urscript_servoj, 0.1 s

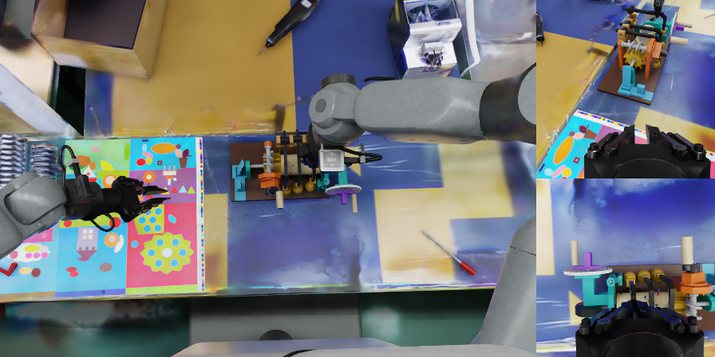R joints 47 70 -114 96 -3 19 -39, 434 -88 138, 0 3 -100, -1 100 3, 7. L joints 133 17 -58 -104 -52 -2 25, 372 240 153, 23 -62 -75, -94 -34 0, 17. Camera 136 23 1135, 26 -1 -96, -3 -100 0
servoj([0.8170, 1.2272, -1.9887, 1.6806, -0.0534, 0.3283, -0.6823]) # right
rq_move(235) # right
servoj([2.3177, 0.2949, -1.0055, -1.8129, -0.9031, -0.0428, 0.4315]) # left
rq_move(205) # left

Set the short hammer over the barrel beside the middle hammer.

servoj([0.8012, 1.2312, -1.9917, 1.6719, -0.0628, 0.3226, -0.6740]) # right
rq_move(255) # right
rq_move(204) # left
